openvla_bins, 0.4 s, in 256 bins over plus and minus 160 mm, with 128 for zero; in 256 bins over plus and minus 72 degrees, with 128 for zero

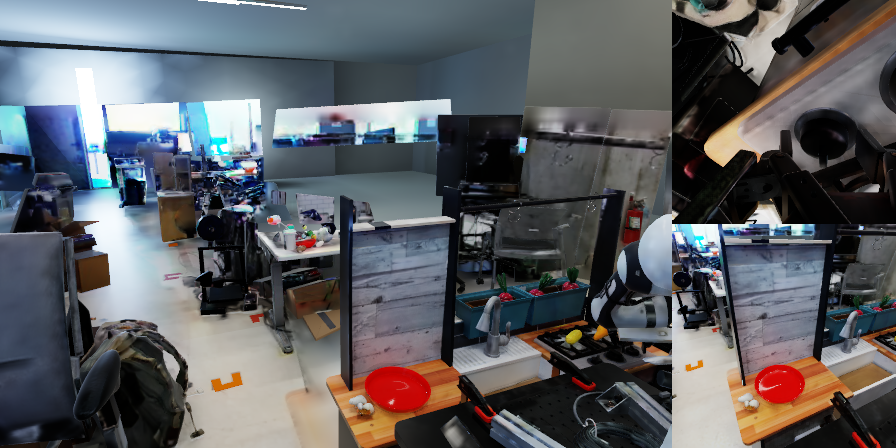R 959 404 1238, 32 82 48, -89 9 44, 51. Camera 691, 0 -97 -24

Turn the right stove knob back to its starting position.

128 128 129 128 128 128 116
